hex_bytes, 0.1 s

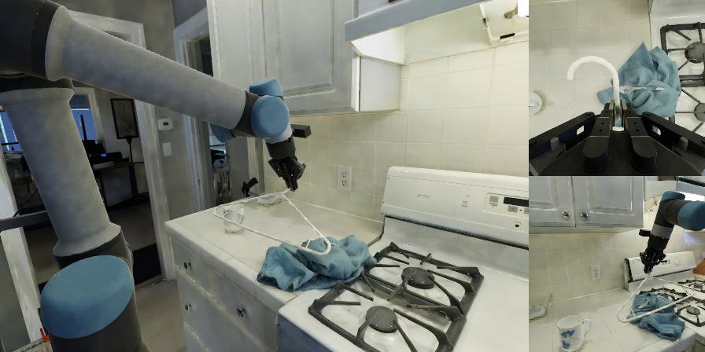R 70 191 743, 22 93 30, 66 9 -75, 8. Camera 443, -1 21 98, 100 6 0

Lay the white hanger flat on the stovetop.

8BB94A85F7B5779819FFB
